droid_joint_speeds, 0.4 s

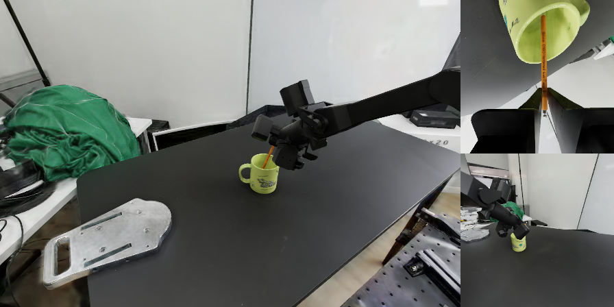R joints -3 112 76 -4 13 -142, 530 -62 153, 73 -25 -63, 57 74 36, 5. Camera 118 369 493, 70 -46 -55, -54 -84 1

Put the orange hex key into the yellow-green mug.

[0.00, 0.01, -0.06, 0.07, 0.00, 0.00, 1.00]
